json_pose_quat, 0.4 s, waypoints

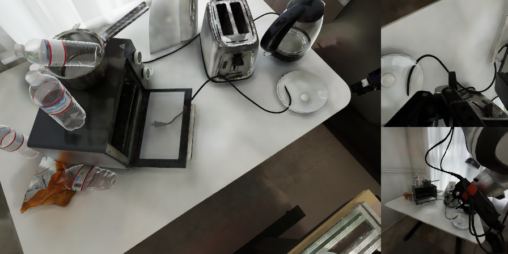R 351 -283 248, 31 58 -76, 23 73 65, 45. Camera 322 248 783, 31 -21 -93, -55 -83 0
{"arm": {"position": [0.351, -0.283, 0.248], "rotation": [0.107, 0.164, 0.923, 0.331], "gripper": 0.045}}

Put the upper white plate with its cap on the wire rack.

{"arm": {"position": [0.369, -0.363, 0.212], "rotation": [0.115, 0.197, 0.892, 0.391], "gripper": 0.037}}
